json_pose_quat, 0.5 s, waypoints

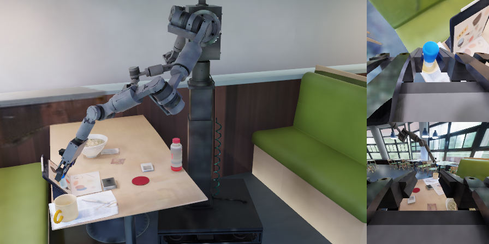R 492 -131 341, 9 99 -10, 100 -9 1, 44. L 692 589 211, 50 -13 -85, -25 -97 0, 25. Base. Camera 221 1921 934, -4 -94 -34, -100 4 0
{"right": {"position": [0.492, -0.131, 0.341], "rotation": [0.452, -0.546, -0.501, -0.497], "gripper": 0.044}, "left": {"position": [0.692, 0.589, 0.211], "rotation": [0.034, 0.955, -0.124, 0.268], "gripper": 0.025}, "base": [0.000, 0.000, 0.000]}

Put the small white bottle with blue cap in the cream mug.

{"right": {"rotation": [0.451, -0.545, -0.502, -0.497], "gripper": 0.045}, "left": {"position": [0.688, 0.589, 0.135], "rotation": [0.039, 0.955, -0.129, 0.263], "gripper": 0.018}}
